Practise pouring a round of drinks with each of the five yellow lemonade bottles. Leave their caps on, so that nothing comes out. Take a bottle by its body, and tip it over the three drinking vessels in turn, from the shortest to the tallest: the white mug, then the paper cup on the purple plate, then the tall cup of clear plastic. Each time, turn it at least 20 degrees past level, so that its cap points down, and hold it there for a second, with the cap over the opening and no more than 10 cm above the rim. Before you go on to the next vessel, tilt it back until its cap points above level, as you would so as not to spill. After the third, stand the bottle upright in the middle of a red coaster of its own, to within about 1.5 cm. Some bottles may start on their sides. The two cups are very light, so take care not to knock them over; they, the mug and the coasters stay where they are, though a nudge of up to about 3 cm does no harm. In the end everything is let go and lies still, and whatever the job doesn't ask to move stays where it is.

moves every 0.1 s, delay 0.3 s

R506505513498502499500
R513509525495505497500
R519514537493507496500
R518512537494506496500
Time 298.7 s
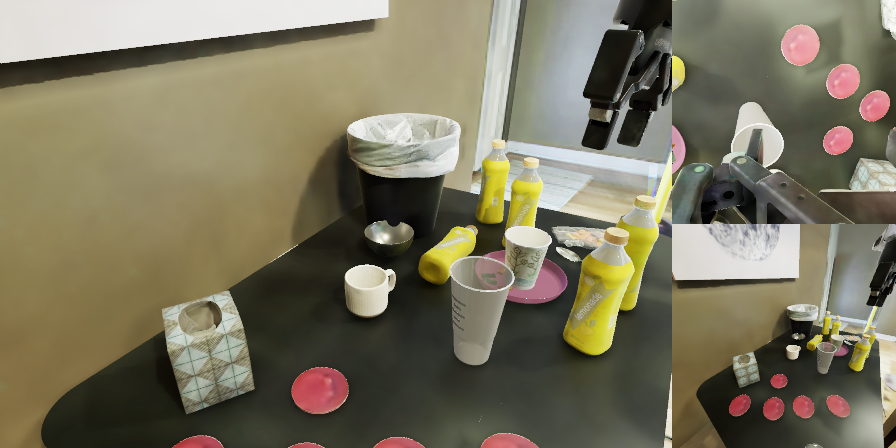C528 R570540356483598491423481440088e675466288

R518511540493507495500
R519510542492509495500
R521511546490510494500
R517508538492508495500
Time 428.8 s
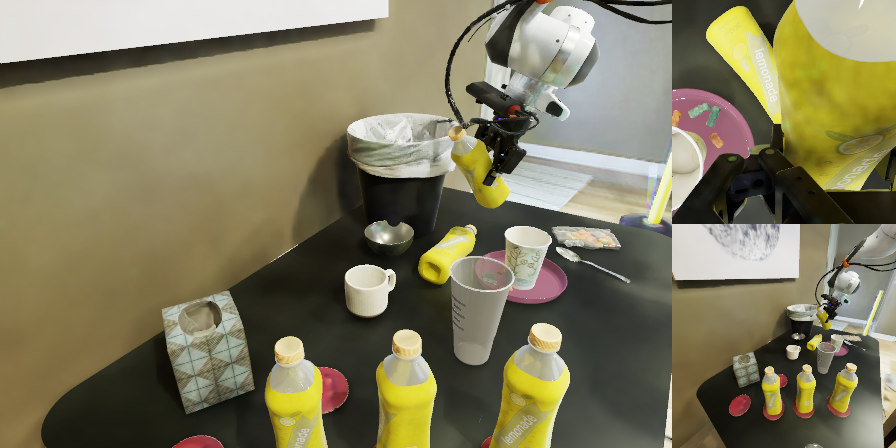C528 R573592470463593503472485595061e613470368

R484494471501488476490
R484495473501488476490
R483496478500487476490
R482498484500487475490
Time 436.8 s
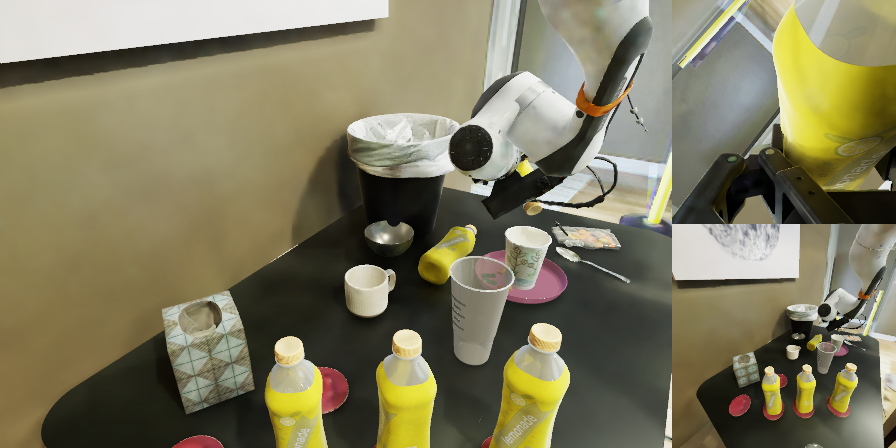C528 R593585474550535579423560522061e584476346

R501497500
hold
R499500498
R498500497
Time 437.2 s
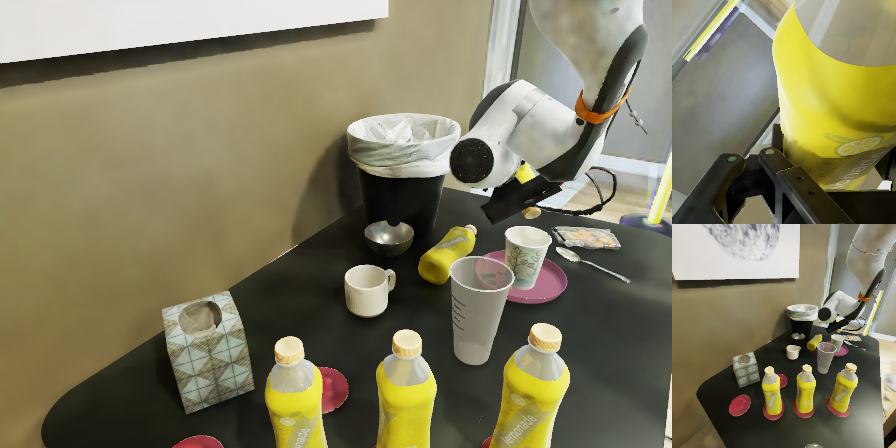C528 R593585473550532580423559525061e581477345

R499500497
R499500497
R500500498
R501500498
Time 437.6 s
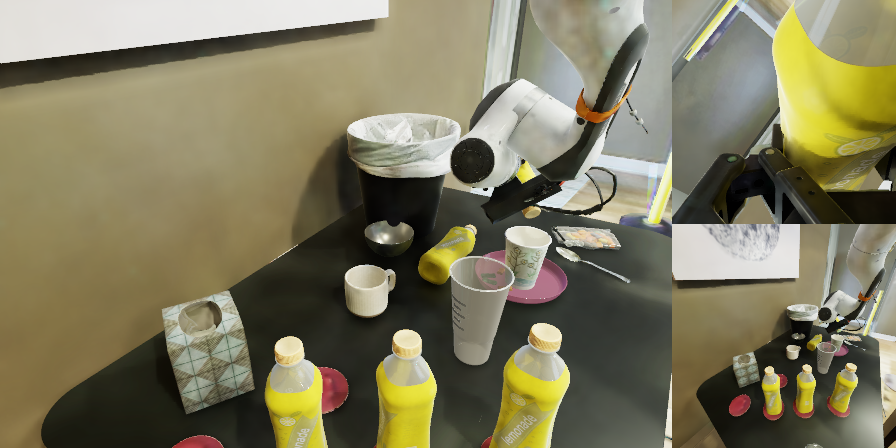C528 R593585474550532581423558525061e581477345

hold
hold
hold
hold
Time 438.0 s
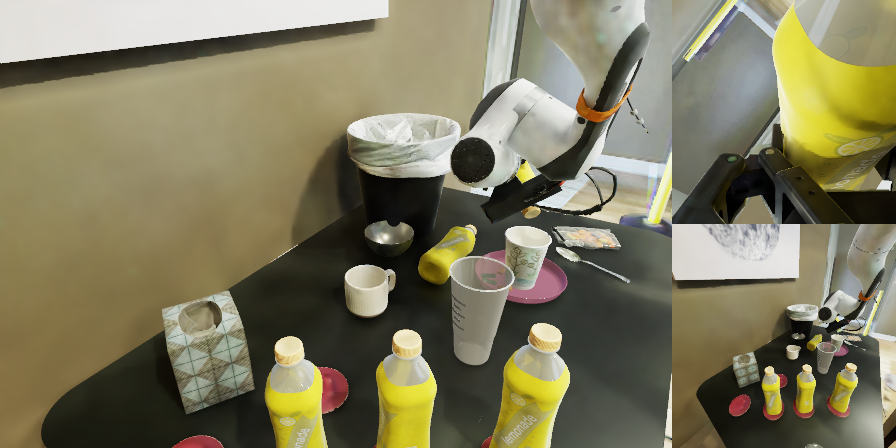C528 R593584473550532581422558525061e582477345

hold
hold
hold
hold
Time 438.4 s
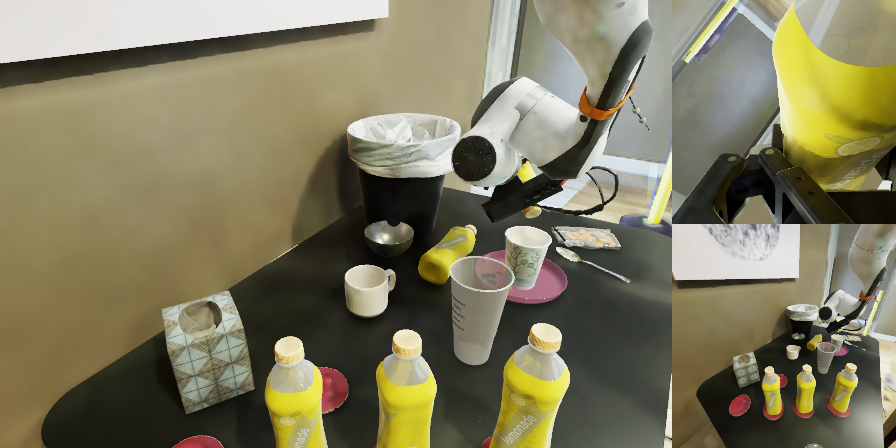C528 R593584473550533580422557525061e582476345

R499499503492500499490
R498498505484500499490
R496495504477500498490
R494493503473501499490
R489492496472500499490
R486494490471500499490
R483496482471499499490
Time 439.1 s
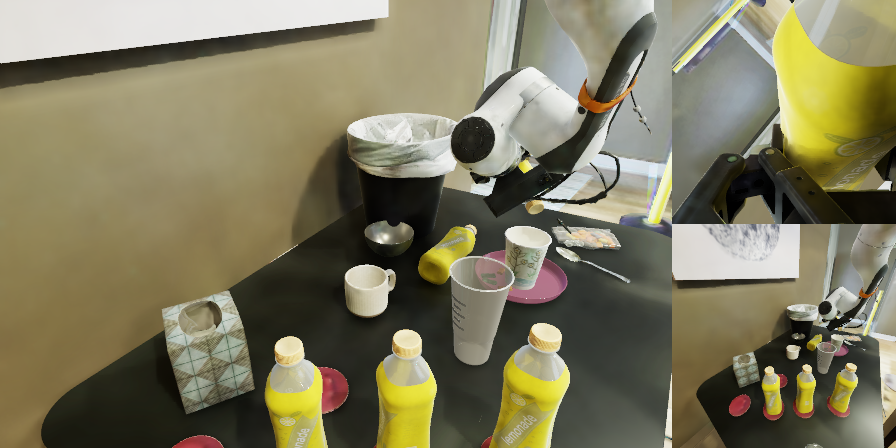C528 R593585473550543575423562516061e586474347

R482497476471500498490
R479494467476502502490
R475492461480505505490
R477492462484506507490
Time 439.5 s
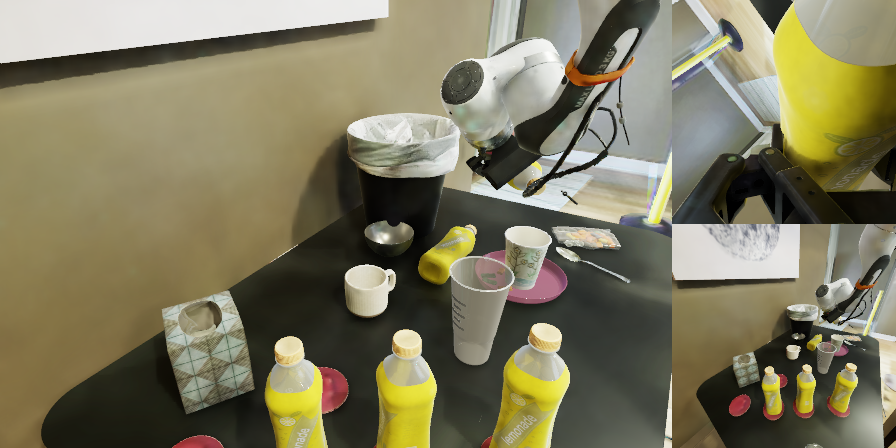C528 R590582471550561561424565497061e595468349

R477491459487508509490
R478490457489510511490
R479491454491512511490
R479491450494513512490
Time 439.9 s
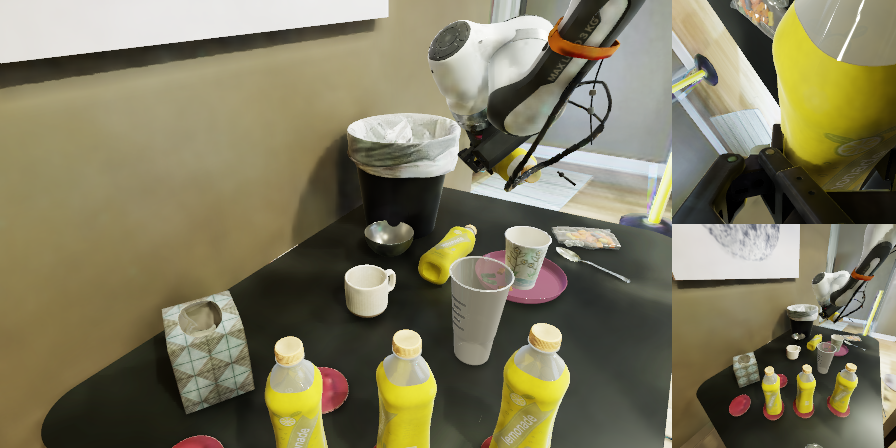C528 R583579462548574548420559489061e602463347

R478491448497514512490
R478492446500515511490
R476495444504515510490
R475499444507515509490
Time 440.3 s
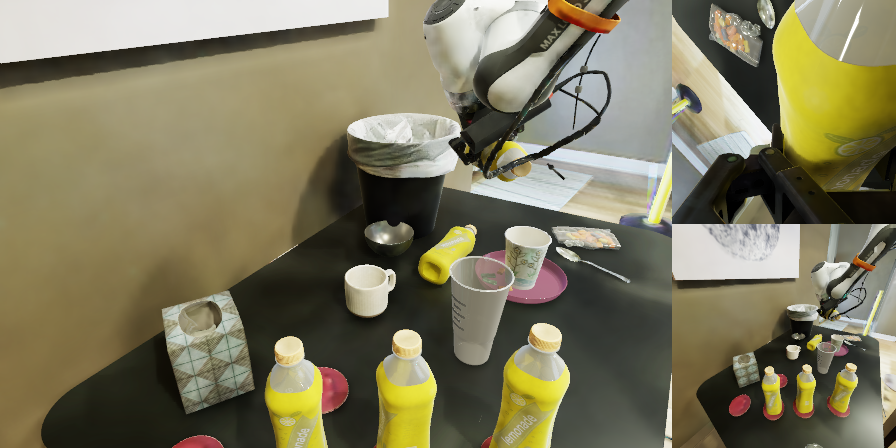C528 R576575453542581540413549493061e607459344

R476501446508514508490
R481502455514510503490
R486501463520507499490
R490501468524505496490
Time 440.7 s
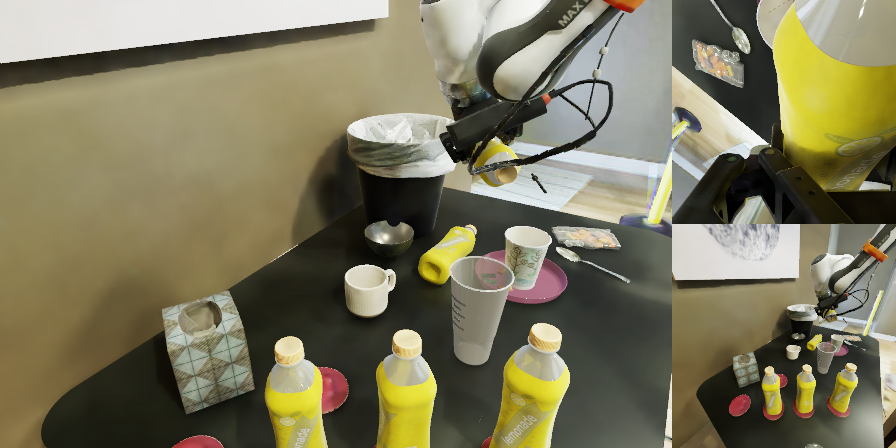C528 R568572440537584539408538506061e613455339

R492502472524504495490
R495502479518503496490
R497501483517503496490
R499501487516503496490
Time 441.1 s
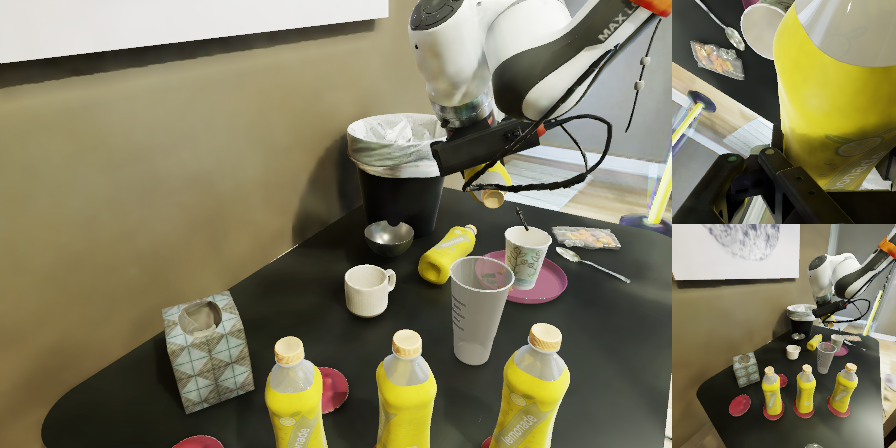C528 R563571430539575553408535517061e615454335

R500501489516503496490
R500503490513503496490
R500504490514503496490
R499505491515503495490
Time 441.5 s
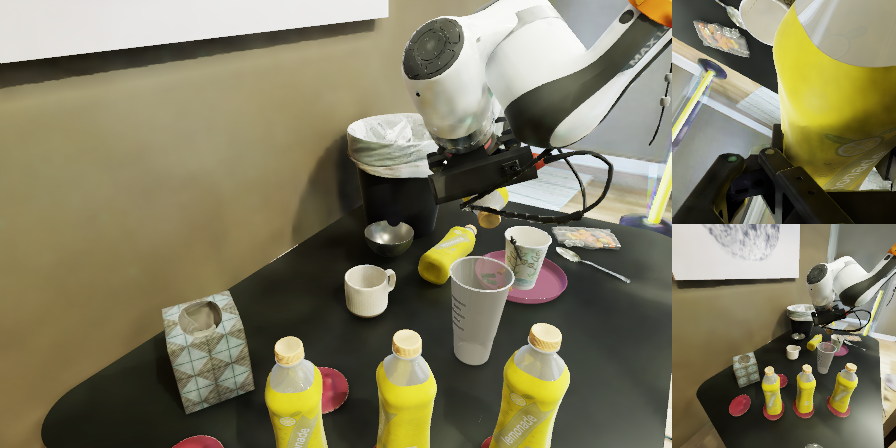C528 R561570425540564565409534524061e614454332

R499505490517503495490
R498506491514502495490
R499506494510502496490
R500506497506502497490
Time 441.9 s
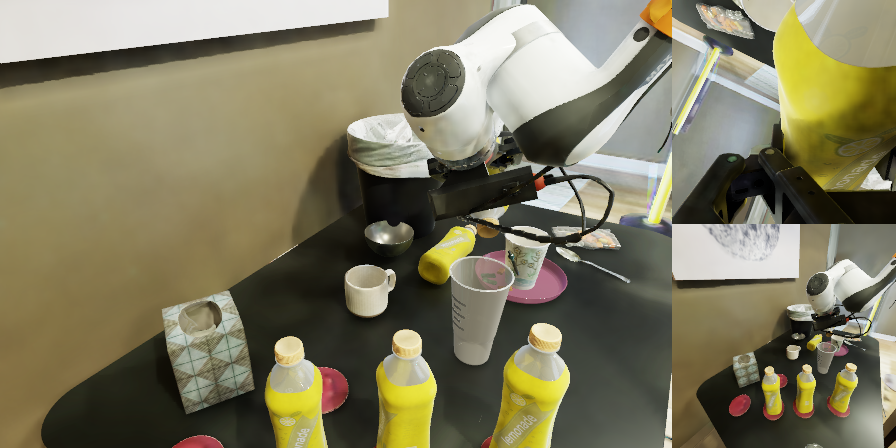C528 R561570423542555572410532529061e612454331

R502504499504502497490
R502503500503502497490
R502503500503502497490
R500504499503502498490
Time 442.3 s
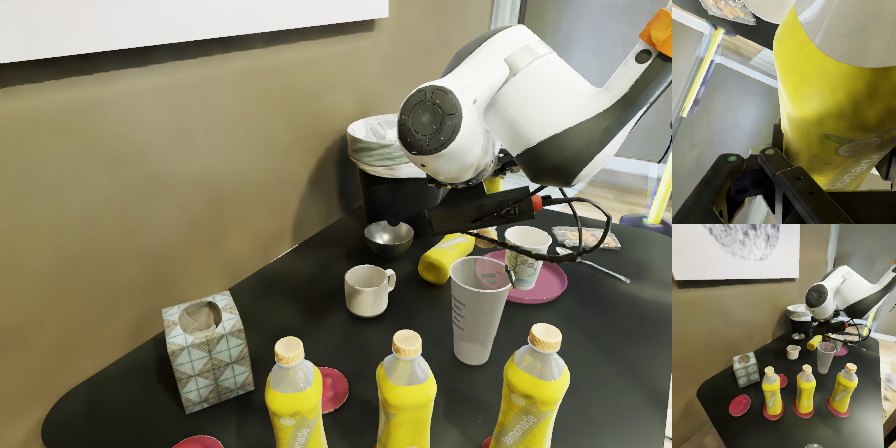C528 R560570421543548576410530531061e608455330

R498503499
R497502500
R497500501
R498499501
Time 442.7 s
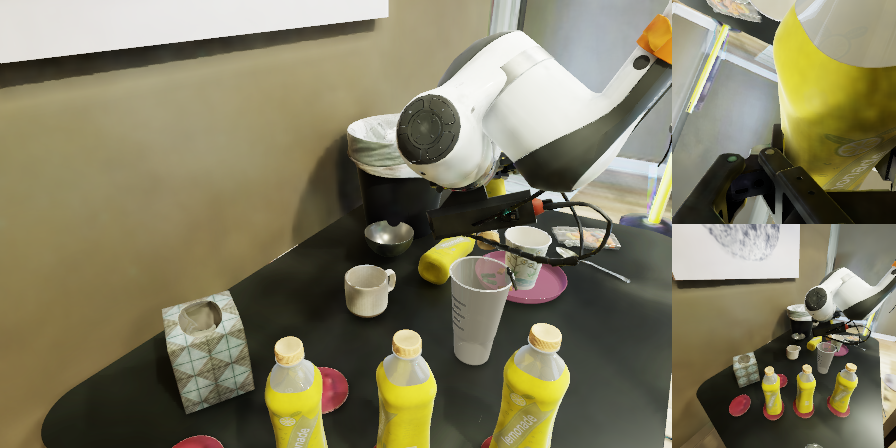C528 R561571421545546577411531533061e607456330

hold
hold
R502500499
R502501499
